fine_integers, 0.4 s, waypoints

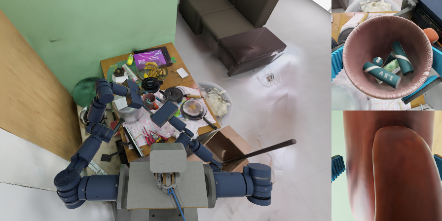R 491 86 377, 68 73 0, -73 68 1, 92. L 492 92 411, 19 -67 -71, -96 -28 1, 80. Camera -85 18 1288, 49 -3 -87, -2 -100 2
49066,8606,37741,-6331,14843,6518,9200,49233,9250,41118,20405,-15233,8310,7985

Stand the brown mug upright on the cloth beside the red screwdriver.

48271,7814,37802,-6327,14886,6525,9200,49226,9252,40920,20332,-15242,8416,3933
